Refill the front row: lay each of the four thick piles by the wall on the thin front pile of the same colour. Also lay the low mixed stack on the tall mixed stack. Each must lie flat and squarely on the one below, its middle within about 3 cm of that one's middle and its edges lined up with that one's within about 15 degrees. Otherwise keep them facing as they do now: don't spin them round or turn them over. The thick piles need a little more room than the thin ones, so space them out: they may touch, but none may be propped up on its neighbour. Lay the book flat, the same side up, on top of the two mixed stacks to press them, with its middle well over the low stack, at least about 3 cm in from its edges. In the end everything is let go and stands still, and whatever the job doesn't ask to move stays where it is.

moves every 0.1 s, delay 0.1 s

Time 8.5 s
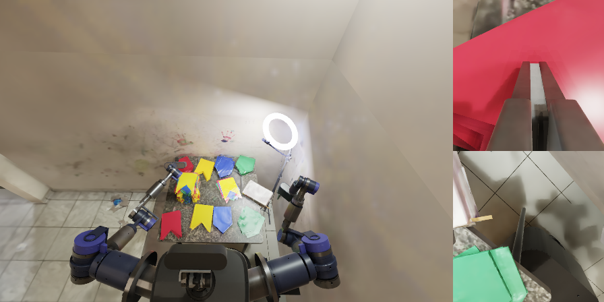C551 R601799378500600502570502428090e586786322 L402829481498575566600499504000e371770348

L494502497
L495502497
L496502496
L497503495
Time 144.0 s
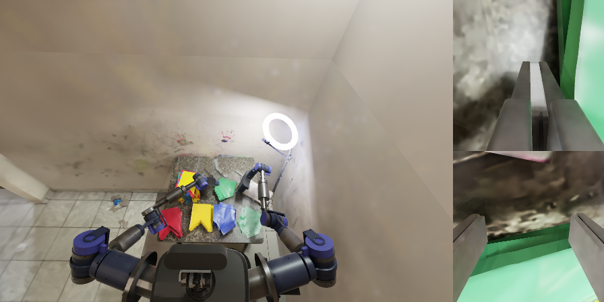C551 R524835419461591490471477407050e561769341 L480834433533589531593475473000e391767349

R497500501 L503499499
R498500501 L503500499
R498500501 L503500499
R498500501 L502500499e498496504
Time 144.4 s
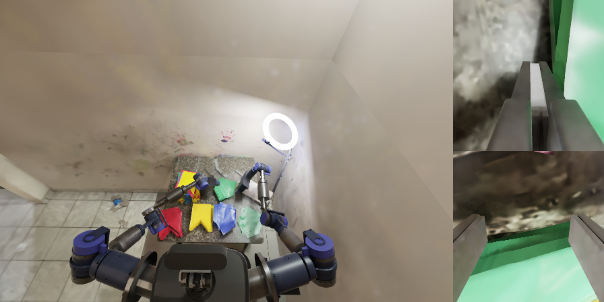C551 R524835420461591490471477407050e561768341 L481834433533589531593476472000e391766349

R498499501 L502500499e498496504
R498499501 L503499499
R497500501 L503499499
R497500500 L504499499
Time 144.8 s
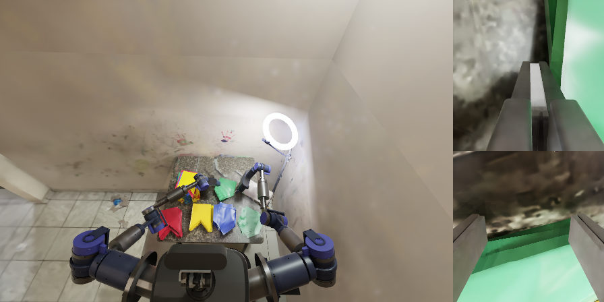C551 R524835420461592490471478407050e561768341 L482834433532589531593476472000e391765349

R497500500 L503500499
R497500501 L503500499
R498499501 L503499499
R497499501 L503499499
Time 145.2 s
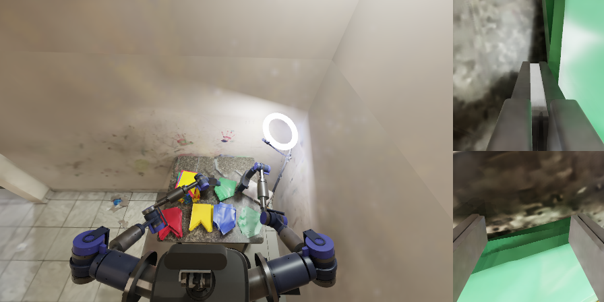C551 R523835420462592490470478407050e561767342 L482834433532590531593476473000e392765349

R497500501 L503500499
R497500501 L503500499
R497499501 L503499499
R497499501 L504499499
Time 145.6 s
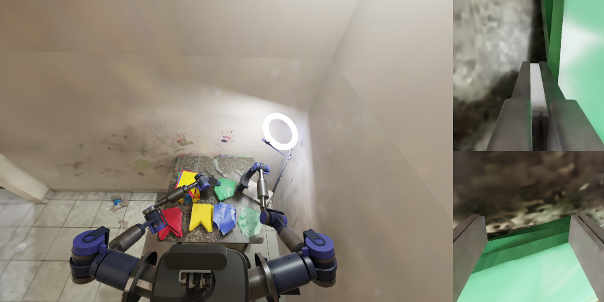C551 R523835421462592490470478407050e560767342 L482835433531590531593477473000e392765350

R497499500 L504499498e499496504
R500500500 L500500500
L500500500
L502500499
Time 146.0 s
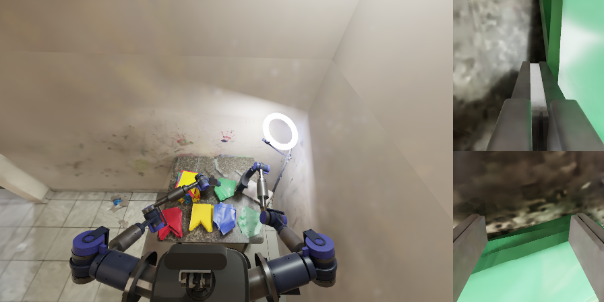C551 R523835421462592490469478407050e560767342 L482835433531590531593477473000e392764351

L502499499
L502499499
R496499500 L504499499
R494498500 L506497499
R495494500500500501500 L506494499
R495491500 L506491499
R496485500 L505484499
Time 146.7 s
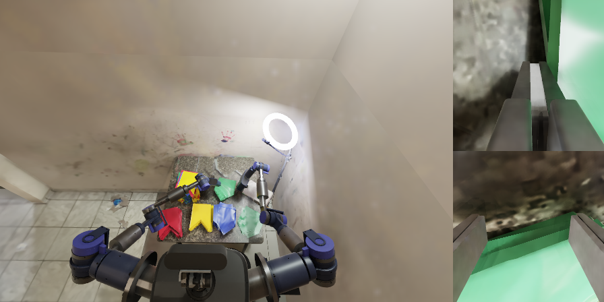C551 R522833422462592491468478408050e560766343 L482834432530590531594478473000e392764351

R496480500 L504478499
R495478501500500500500 L503477501500501499500
R493478501 L501478503
R493480500500500499500 L502479502500502499500
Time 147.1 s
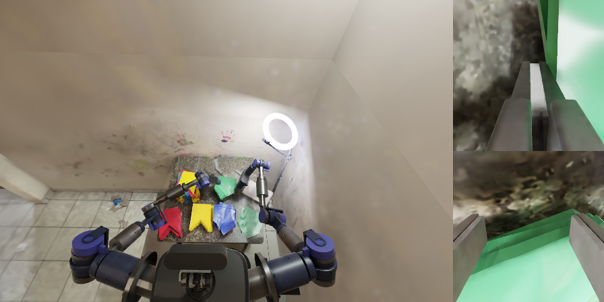C551 R522826422463592491466477409050e558765343 L481826432530591530594479472000e391762353

R495481498500500498500 L504480501
R496489498 L504488500
R497497499 L504495500
R497498499 L504498500
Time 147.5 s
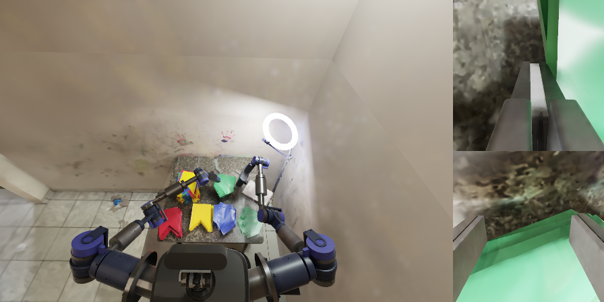C551 R521820422465593491464478409050e556764344 L481821433530591530593479470000e391760355

R497499499 L504498499
R497499500 L505498499
R497499500 L504498500
R496499499 L504498500
R496498499 L505498499
R501496497 L509496496500501498500
R506494493500499501500 L514493494
R503496495 L511494496
R503496495 L511495495
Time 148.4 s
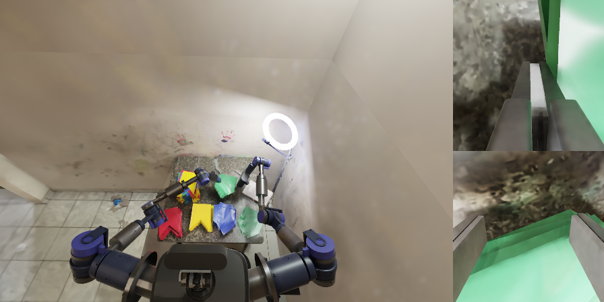C551 R523819420466593491463478410050e557765343 L483819432531591529593478469000e391760354

R505495493500499500500 L514494493
R503497495 L511495495
R504497494 L512495495500501499500
R507495492 L515495493
